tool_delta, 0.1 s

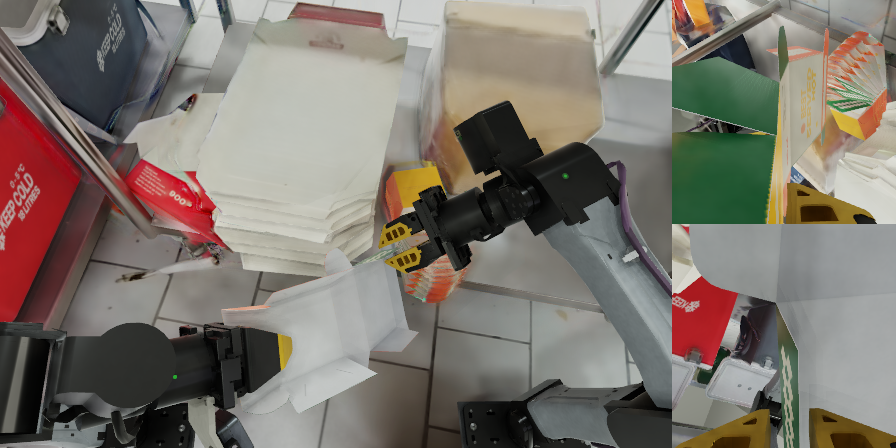R 68 564 231, -78 60 -15, 41 32 -86, 12. L -60 498 96, 79 53 29, -60 76 25, 2. Camera 875, 0 90 43, 100 0 0

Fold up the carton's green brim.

R500499499500500500499 L500500500500500500498
